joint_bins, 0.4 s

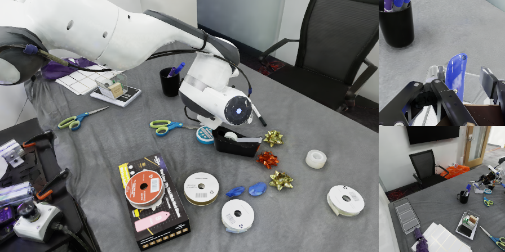R joints -41 62 21 -75 52 118 51, 734 -139 109, 41 79 -46, 89 -45 2, 50. Camera 264 -724 629, 40 63 -67, 82 -57 -6

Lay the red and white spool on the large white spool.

123 91 110 96 93 126 87 179
